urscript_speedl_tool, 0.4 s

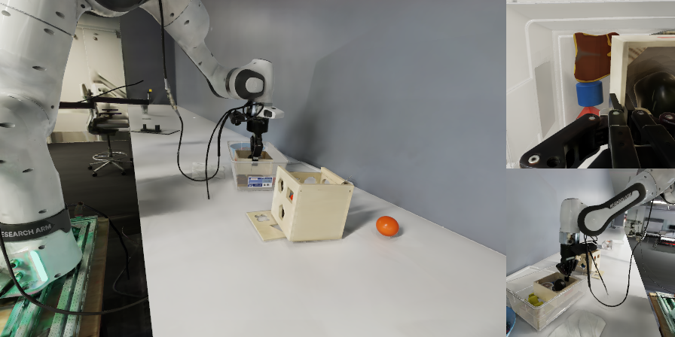R 20 259 876, -2 100 1, -16 -1 99, 6. Camera 344, 2 31 95, 100 -5 0

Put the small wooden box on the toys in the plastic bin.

speedl(in_tool([0.001, -0.001, -0.001, 0.00, 0.00, 0.00]), a=5)
rq_move(254)
